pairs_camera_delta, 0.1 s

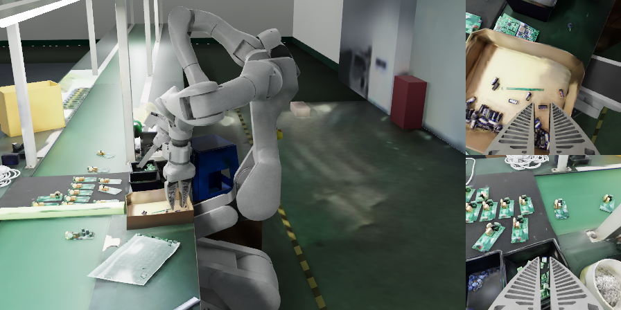R -360 33 2069, -60 72 34, 10 -35 93, 15. L -192 169 1773, -9 87 48, 85 -18 49, 28. Base. Camera 802, 0 -94 -34

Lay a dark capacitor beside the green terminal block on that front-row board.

R: position x=-7 y=+7 z=+4 grip=+1 | L: position x=+0 y=+0 z=+0 rotation rx=-0.1 ry=+0.0 rz=+0.1 grip=+1 | base forward=+0 left=+0 turn_left=+0.0
